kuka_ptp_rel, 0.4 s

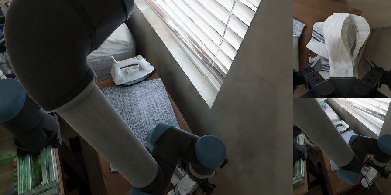R joints -230 -49 110 -151 -88 -67, 478 -348 36, 3 1 -100, 29 -96 0, 85. Camera 247 -465 788, 23 56 -79, 92 -38 0

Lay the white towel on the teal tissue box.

GRIP(68.0)
